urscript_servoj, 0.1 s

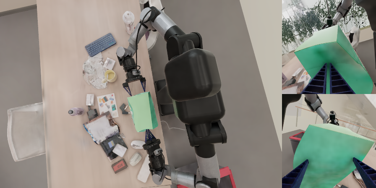R joints -32 -67 53 -99 -163 61 134, 256 -54 249, -16 99 -1, 94 15 31, 100. L joints 7 70 -17 -92 164 79 -129, 237 205 252, 10 -99 3, -94 -10 -32, 9. Camera 253 41 1094, -2 -10 -100, -98 18 0
servoj([-0.5548, -1.1725, 0.9213, -1.7260, -2.8400, 1.0567, 2.3427]) # right
rq_move(9) # right
servoj([0.1275, 1.2249, -0.2915, -1.5981, 2.8627, 1.3729, -2.2481]) # left
rq_move(234) # left

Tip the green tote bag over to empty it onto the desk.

servoj([-0.5298, -1.1651, 0.8776, -1.7566, -2.8077, 1.0399, 2.2138]) # right
rq_move(12) # right
servoj([0.1461, 1.1642, -0.2289, -1.5984, 2.8076, 1.4063, -2.1244]) # left
